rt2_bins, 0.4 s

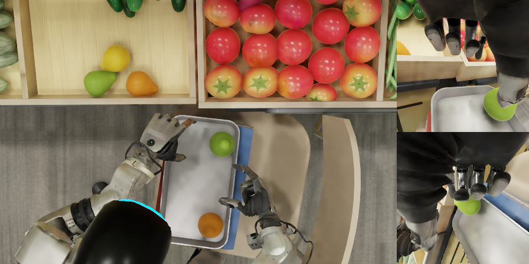R 168 -105 336, -23 94 -26, -83 -5 56, 68, tips -16 -67 142, -15 -155 136, 5 -90 98, 16 -92 90, 31 -98 80. L 220 28 312, 1 -44 -90, 99 10 -4, 68, tips -24 66 139, -23 152 133, -3 95 93, 11 99 86, 25 101 78. Camera 359 -71 1457, -10 7 -99, 39 -92 -10

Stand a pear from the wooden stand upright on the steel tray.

0 131 133 130 131 125 126 20 128 128 128 128 128 128 128 128 128 128 128 128 128 128 128 127 146 133 136 133 137 5 128 128 128 128 128 128 128 128 128 128 128 128 128 128 128
